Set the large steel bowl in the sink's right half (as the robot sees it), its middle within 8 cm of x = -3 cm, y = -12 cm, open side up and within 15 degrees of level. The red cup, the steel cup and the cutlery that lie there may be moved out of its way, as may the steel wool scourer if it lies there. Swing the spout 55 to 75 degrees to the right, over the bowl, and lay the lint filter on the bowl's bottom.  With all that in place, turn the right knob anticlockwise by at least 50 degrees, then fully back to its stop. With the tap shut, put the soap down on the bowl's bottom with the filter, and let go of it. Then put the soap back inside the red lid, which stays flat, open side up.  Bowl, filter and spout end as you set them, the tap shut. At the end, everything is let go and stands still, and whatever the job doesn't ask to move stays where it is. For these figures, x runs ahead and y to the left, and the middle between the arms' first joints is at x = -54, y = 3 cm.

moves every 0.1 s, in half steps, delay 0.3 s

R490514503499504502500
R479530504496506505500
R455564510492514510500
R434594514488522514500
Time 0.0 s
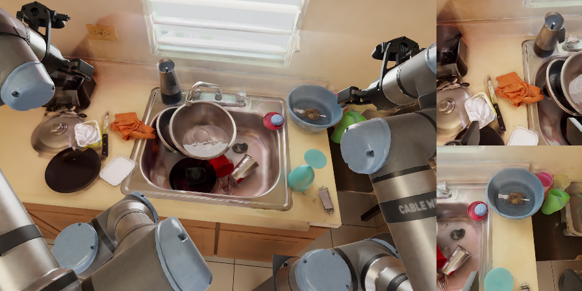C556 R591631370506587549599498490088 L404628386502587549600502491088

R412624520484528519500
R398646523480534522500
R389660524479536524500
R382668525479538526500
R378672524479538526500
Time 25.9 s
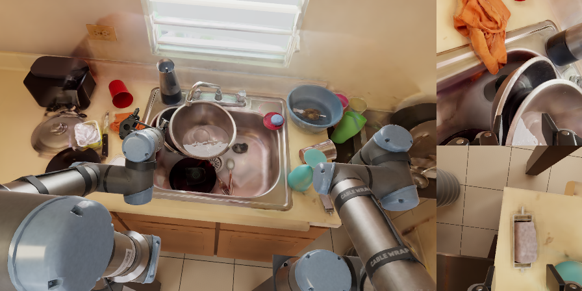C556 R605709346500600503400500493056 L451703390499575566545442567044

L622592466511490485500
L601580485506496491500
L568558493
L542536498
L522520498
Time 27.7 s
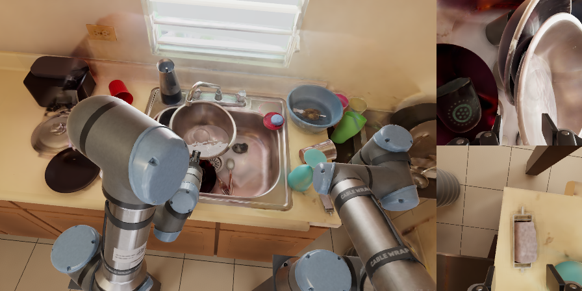C556 R605709346500600503400500493056 L480723380502566575522426564044

L501548555
L500536541500500500460
L500524526500500500460
L498514514500500500460
L500506506
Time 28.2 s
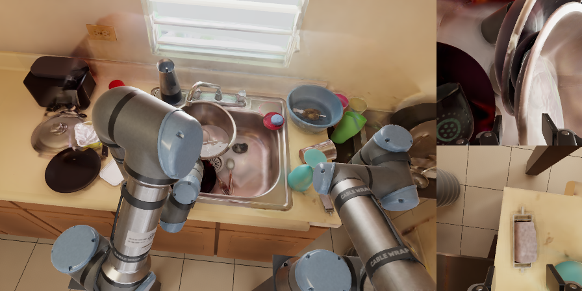C556 R605709346500600503400500493056 L481731390502566575522426564044

L498502504500500500466
L499502502500500500481
L499502502499500502489
L500502500499500502489
L500502500499500502489
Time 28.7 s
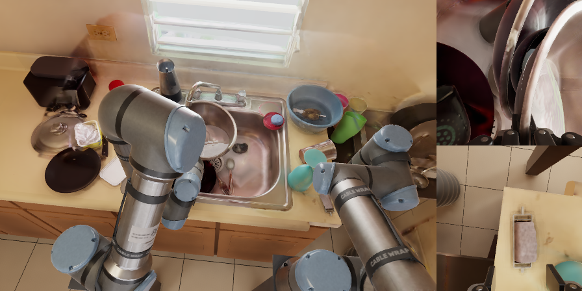C556 R605709346500600503400500493056 L481733392502565576521426564011

hold
hold
hold
hold
hold
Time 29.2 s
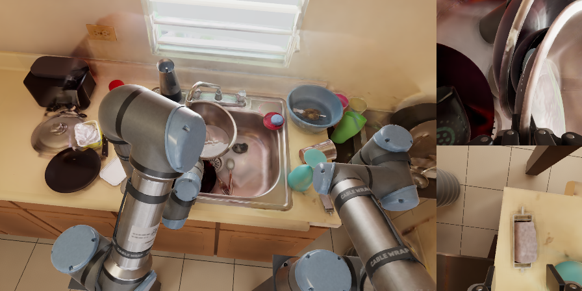C556 R605709346500600503400500493056 L481733392502566575522426564011

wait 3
L501484498
L503470497
L509452493497500497490
L516438487494502493490
L531430476486504486490
L545426464480508479490
L563434457478520476490
L575444453477530478490
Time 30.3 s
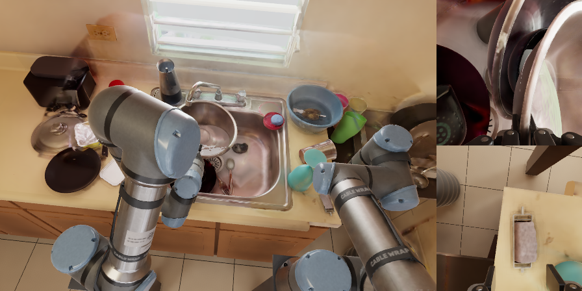C556 R605709346500600503400500493056 L481729391502567574522427565011

L599470454483556484490
L618490453489576491490
L618516460493580495490
L612536464497576497490
L586558475498556499490
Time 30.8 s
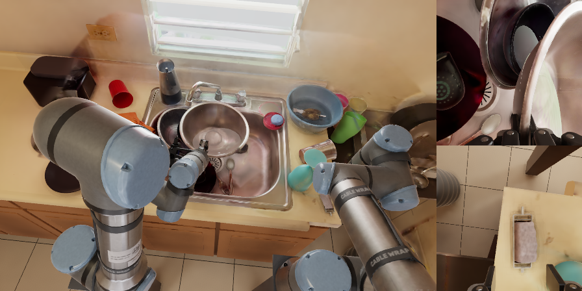C556 R605709346500600503400500493056 L491721386519573565523432570011

L561576484497536501490
L539588490497520503490
L524596495494510504490
L516594498495504502490
L512590503
